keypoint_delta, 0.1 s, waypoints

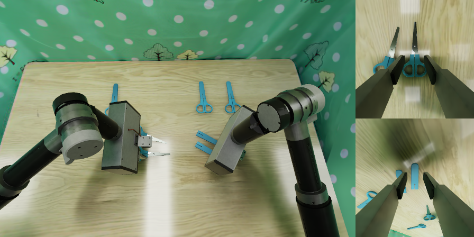R 127 577 144, -10 99 6, -51 0 -86, 27. L -83 575 142, 26 97 0, 2 0 -100, 31. Camera 621, 3 92 39, 100 -3 0

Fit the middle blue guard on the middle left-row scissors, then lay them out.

R500513499498500497503500504 L500513499500499504500500495
